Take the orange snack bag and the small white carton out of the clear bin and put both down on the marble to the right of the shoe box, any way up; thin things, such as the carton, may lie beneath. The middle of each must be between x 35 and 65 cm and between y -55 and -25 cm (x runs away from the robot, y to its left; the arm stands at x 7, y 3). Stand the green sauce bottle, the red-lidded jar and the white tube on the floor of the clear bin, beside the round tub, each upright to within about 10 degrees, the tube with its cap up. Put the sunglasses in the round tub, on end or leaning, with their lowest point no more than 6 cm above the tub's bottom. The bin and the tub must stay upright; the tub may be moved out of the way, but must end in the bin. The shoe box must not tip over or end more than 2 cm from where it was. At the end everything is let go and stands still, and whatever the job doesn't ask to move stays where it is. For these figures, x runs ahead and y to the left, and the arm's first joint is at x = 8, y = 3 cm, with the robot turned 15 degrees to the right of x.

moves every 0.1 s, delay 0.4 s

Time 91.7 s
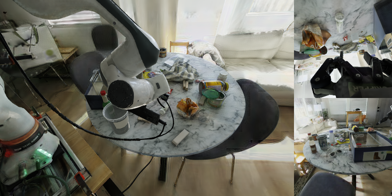C542 R509605376531560574415484549060e407481339

R504524492497501502500
R502522492497501501500
R501521492497501501500
R500520492
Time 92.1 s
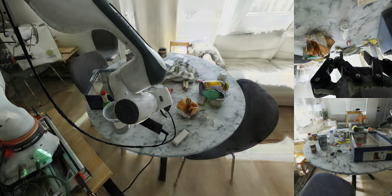C542 R511614374532558575415482550060e415487344

R500520492497501502500
R500520492497501502500
R500518492
R500515492
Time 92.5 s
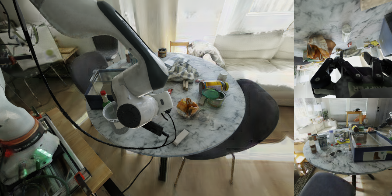C542 R512618375532558575415483550060e418489346

R499512492
R499510492
R499509492
R499509493
